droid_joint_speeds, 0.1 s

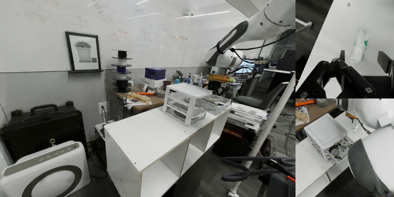R joints 7 38 -38 -99 29 128 17, 598 -288 78, 1 2 -100, 88 48 1, 61. Camera 274 548 363, 71 -59 -38, -61 -79 8

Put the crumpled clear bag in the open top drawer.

[0.00, 0.06, 0.00, 0.00, 0.03, 0.08, 0.11, 0.28]
